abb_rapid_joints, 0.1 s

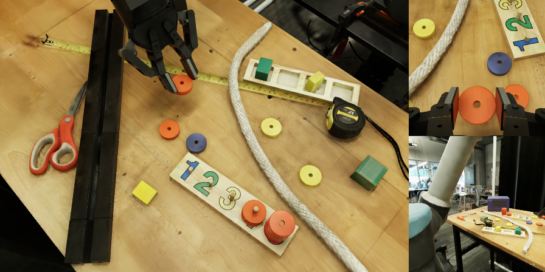R joints -218 -62 90 -93 -61 -133, 587 -137 92, 1 62 -79, 100 -3 -1, 33. Camera 780 149 538, -30 -35 -89, -75 67 -1
MoveAbsJ [-218.2,-61.9,89.7,-92.5,-60.5,-133.3], vmax, fine, tool0;
g_MoveTo 32.8;

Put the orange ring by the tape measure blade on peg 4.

MoveAbsJ [-218.0,-61.8,89.6,-92.7,-60.4,-133.2], vmax, fine, tool0;
g_MoveTo 20.1;
